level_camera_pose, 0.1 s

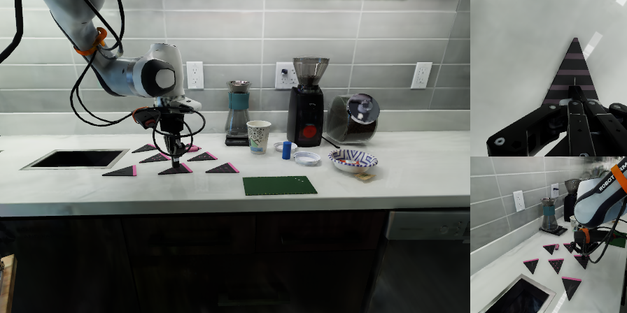R -190 326 738, -1 100 0, -53 0 85, 1. Camera 351, 0 38 93, 100 0 0
R452581435499600500447500585001

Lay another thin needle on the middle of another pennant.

R452583435499600500448500585022
